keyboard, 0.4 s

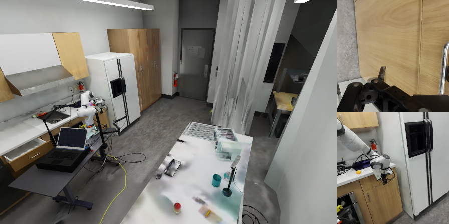R -1359 1480 2692, -49 86 13, -78 -50 38, 88. Camera 1543, 0 48 88, 100 0 0

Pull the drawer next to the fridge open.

-
